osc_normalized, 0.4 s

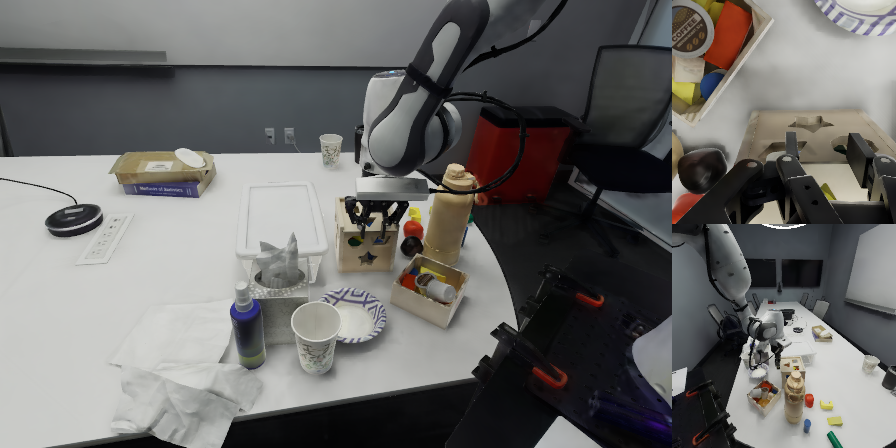R 548 -20 134, 1 -1 -100, 69 73 0, 41. Camera 160 535 605, 56 -62 -56, -72 -69 4

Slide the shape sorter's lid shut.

[0.001, -0.003, -0.002, 0.000, 0.000, 0.000, 0.07]
